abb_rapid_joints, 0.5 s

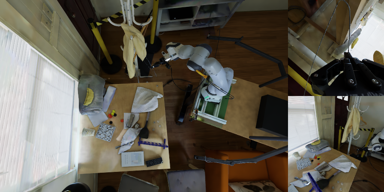R joints -3 48 -22 -112 113 101 -98, 650 -61 63, 66 69 -30, -24 57 78, 4. Camera 494 621 1552, 8 -23 -97, -94 -34 0
MoveAbsJ [-3.1,48.5,-22.5,-112.2,112.6,100.9,-97.6], vmax, fine, tool0;
g_MoveTo 3.9;

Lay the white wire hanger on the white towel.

MoveAbsJ [-3.9,39.1,-27.6,-124.0,104.3,98.4,-102.0], vmax, fine, tool0;
g_MoveTo 0.1;
